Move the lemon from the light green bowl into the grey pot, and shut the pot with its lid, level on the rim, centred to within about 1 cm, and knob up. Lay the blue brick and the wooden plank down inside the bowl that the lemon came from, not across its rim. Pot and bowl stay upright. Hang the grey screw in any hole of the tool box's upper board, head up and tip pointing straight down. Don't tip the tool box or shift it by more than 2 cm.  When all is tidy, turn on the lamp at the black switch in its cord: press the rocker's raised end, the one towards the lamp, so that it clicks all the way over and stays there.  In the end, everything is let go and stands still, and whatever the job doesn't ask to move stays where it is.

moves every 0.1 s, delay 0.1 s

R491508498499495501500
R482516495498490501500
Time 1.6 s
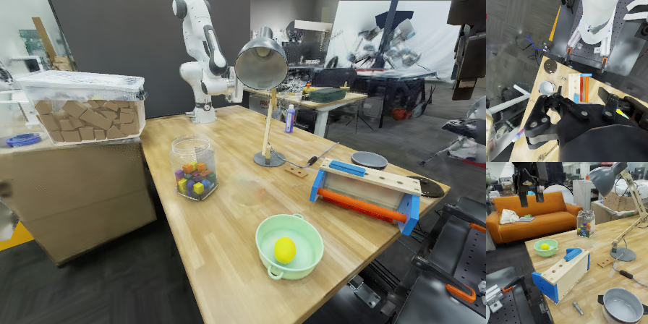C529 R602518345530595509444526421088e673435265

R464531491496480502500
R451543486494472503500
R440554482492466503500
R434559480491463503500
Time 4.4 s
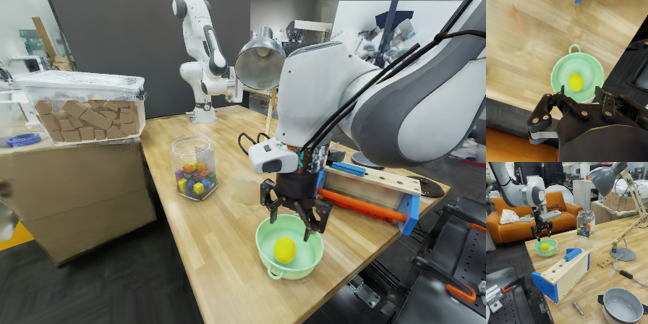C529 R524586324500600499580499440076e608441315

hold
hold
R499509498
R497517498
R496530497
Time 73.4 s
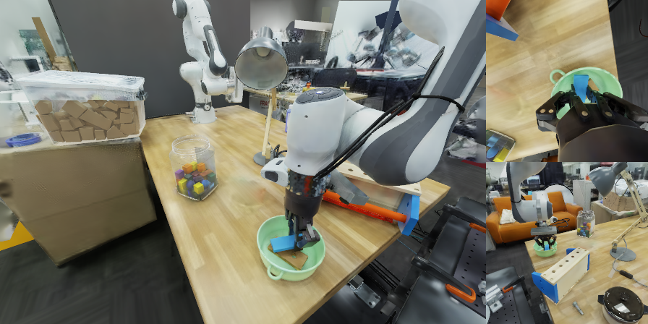C529 R530602328500600499516498401032e607452336

R494503497
R494503498
R494503498
R494503498
R494503498
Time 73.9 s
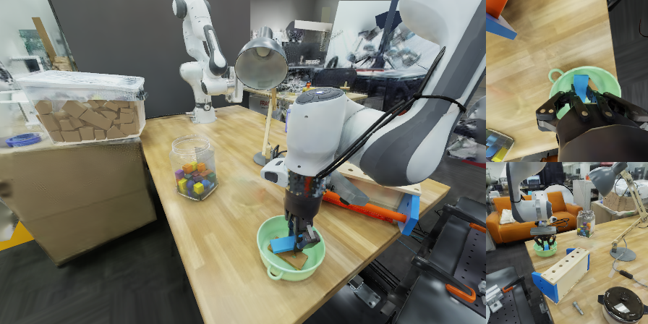C529 R530602328500600498517498401032e607452336

R495503499
R496503500
R498503501
R499503502
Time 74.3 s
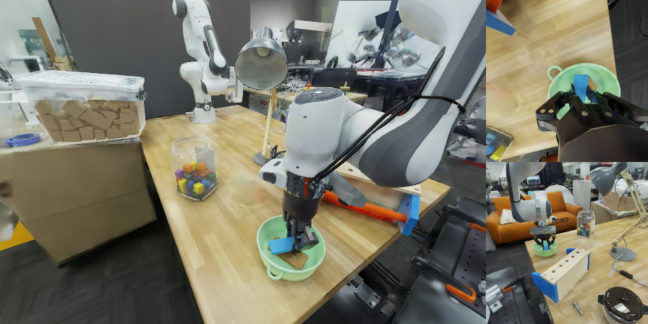C529 R529602327500600499517499402032e606452336

R500502502
hold
hold
hold
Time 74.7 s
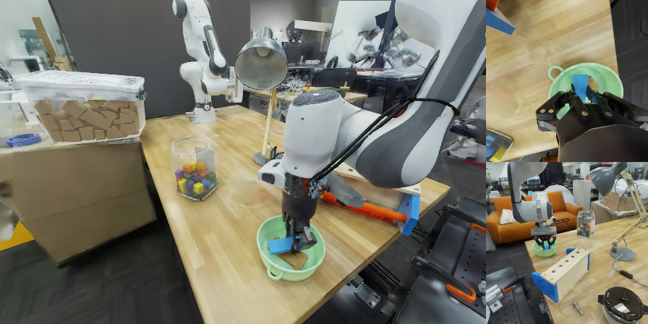C529 R529603328500600498517498401032e606453336

hold
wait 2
R501499499500500500516
R501499499500500500516
R501499499500500500516
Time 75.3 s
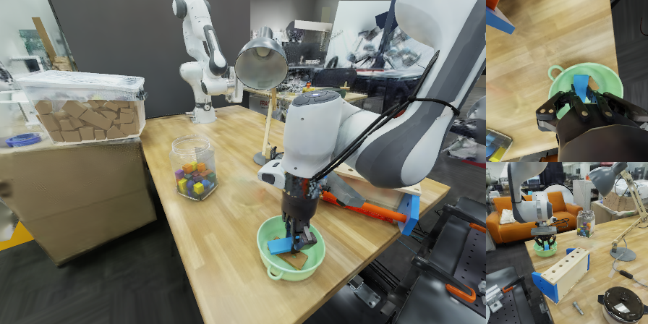C529 R529603328500600498517498402035e606453336

R501499500500500500509
hold
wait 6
R501487500
R501476500
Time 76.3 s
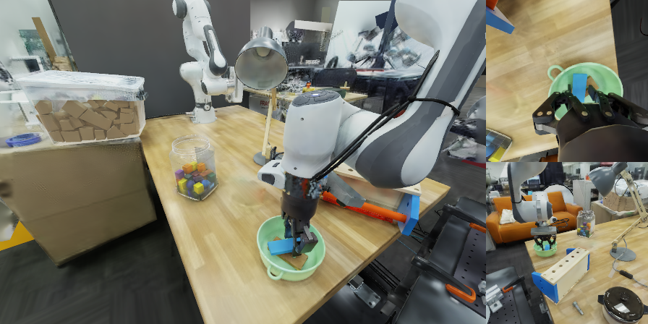C529 R528603327500600498517498402047e606452336

R505456505
R512441511501498500500
R527437530501496500500
R541439545502493500500
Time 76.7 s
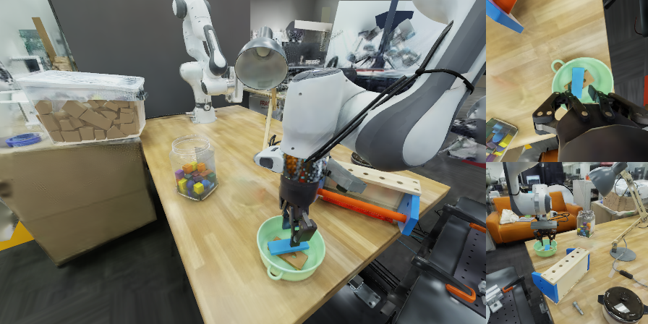C529 R527592328498600496518496402047e612447334

R554446558502491500500
R561453563502490500500
R567461561502490500500
R571466557502489500500
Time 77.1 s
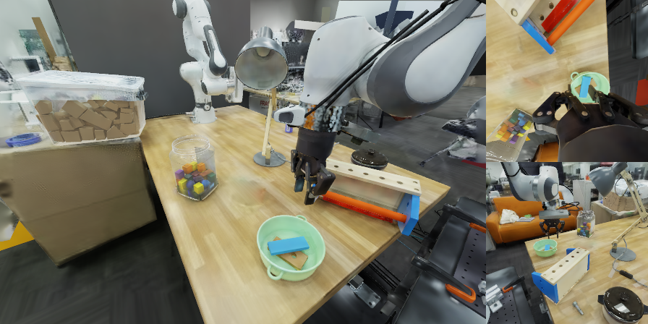C529 R538576345495600494526496403047e628436327

R576475549502489499500
R560485534504491498500
R565490533505491497500
R571493531505490497500
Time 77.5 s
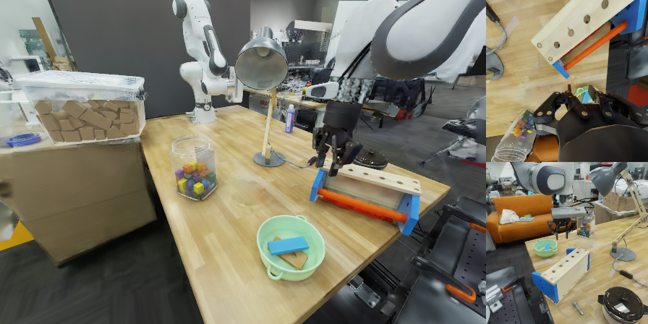C529 R555569359491599491534495406047e636429313

R580494534504489498500
R586493538504489499500e500498458
R586494536502489500500e506498475
R583499531500489501500
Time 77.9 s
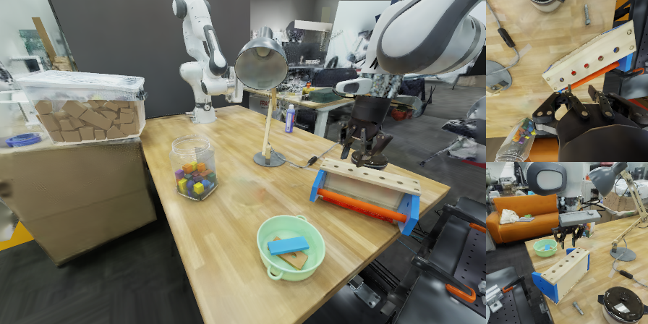C529 R579568370492599494543498410047e633428299

R580505528498489502500
R575520520497488502500
R572534515497487503500
R558552506497487503500
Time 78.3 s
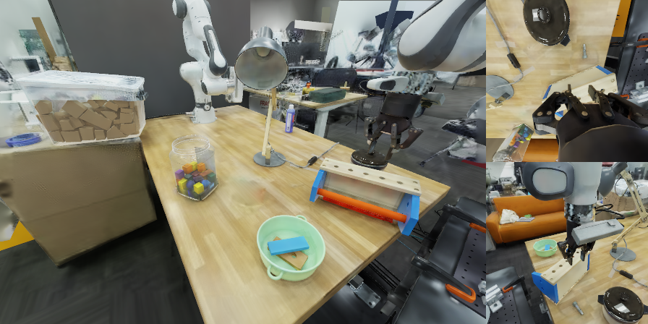C529 R603569379491599493553499415047e637427300

R546566501497487503500
R528565495496489503500
R513559493496491504500
R502541496497494504500
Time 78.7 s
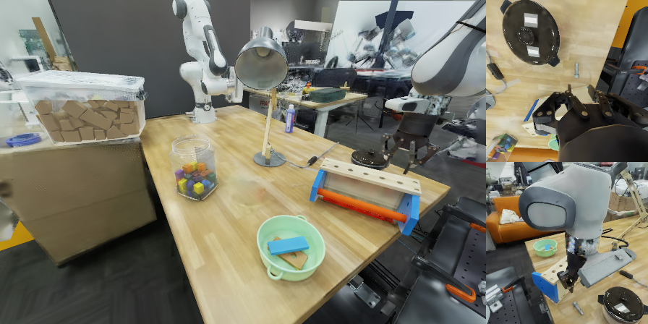C529 R620584379491599491562498421047e644429315

R496524500498496503500
R495512503499497502500
R495504506
R497502507
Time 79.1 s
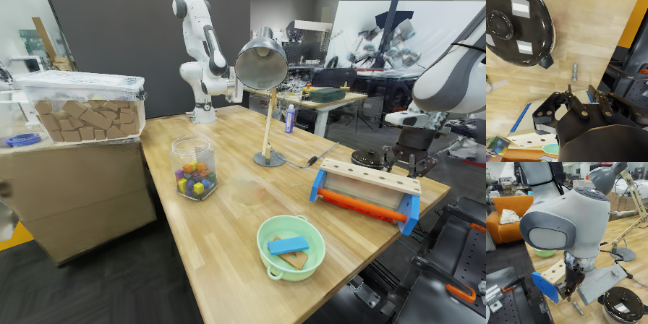C529 R620592376489599488564498423047e648431326

R497502506
R498503504
R498503502
R498503501
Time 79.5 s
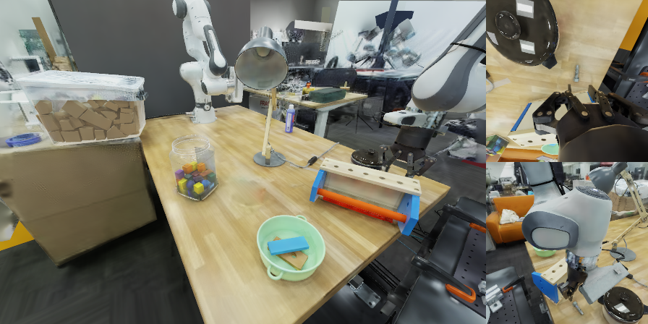C529 R620592378489599488566499425047e649432326

R498502500
hold
hold
hold
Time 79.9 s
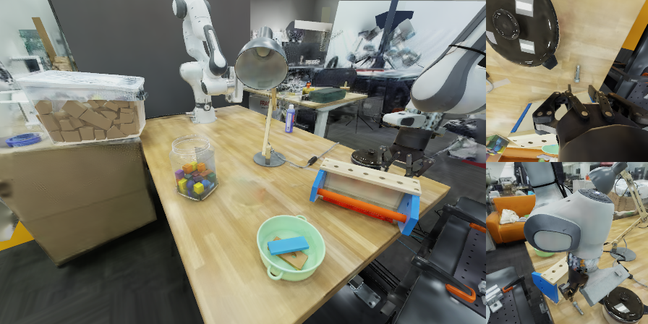C529 R619593378488599488566499425047e650432328

hold
hold
hold
hold
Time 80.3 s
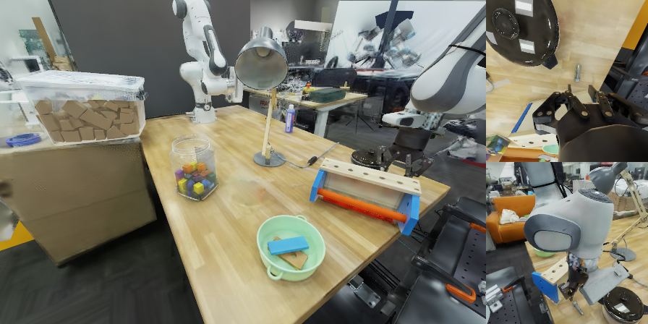C529 R619593378488599488565499424047e650432328

R502499500
R502499500
R502499500
R502499500
R502499500
R502499500
R502499500
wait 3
R501500498
R501500498
R500512497
R499525497
R497536496500501500500
